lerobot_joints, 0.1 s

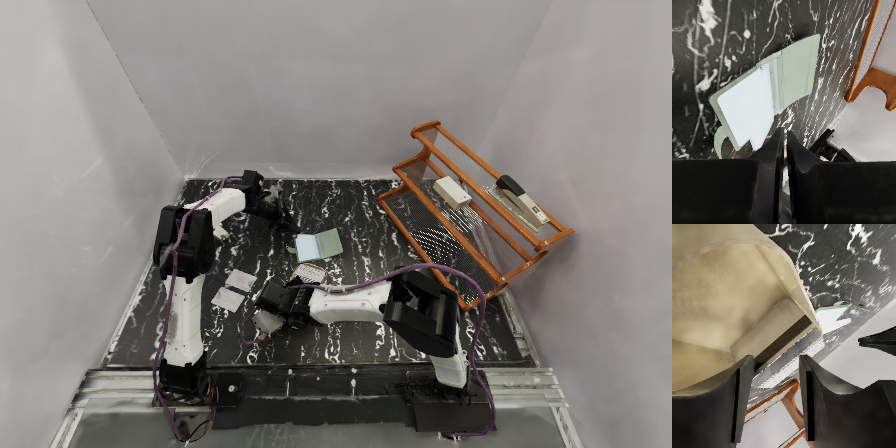R joints 71 114 74 -24 27 -66, 243 67 60, 55 21 -81, 59 59 56, 40. L joints -9 132 101 -37 46 -31, 451 93 74, 16 -75 -64, 14 -63 77, 0. Camera -110 -20 812, 62 -2 -79, -1 -100 1
{"right_j1.pos": 70.6, "right_j2.pos": 114.1, "right_j3.pos": 73.7, "right_j4.pos": -24.0, "right_j5.pos": 26.7, "right_j6.pos": -66.2, "right_grip.pos": 43, "left_j1.pos": -9.5, "left_j2.pos": 132.3, "left_j3.pos": 101.0, "left_j4.pos": -36.6, "left_j5.pos": 45.7, "left_j6.pos": -30.8, "left_grip.pos": 0}

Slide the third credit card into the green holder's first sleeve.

{"right_j1.pos": 70.5, "right_j2.pos": 114.8, "right_j3.pos": 72.9, "right_j4.pos": -22.7, "right_j5.pos": 26.3, "right_j6.pos": -60.2, "right_grip.pos": 35, "left_j1.pos": -9.5, "left_j2.pos": 132.3, "left_j3.pos": 101.0, "left_j4.pos": -36.6, "left_j5.pos": 45.7, "left_j6.pos": -30.8, "left_grip.pos": 0}
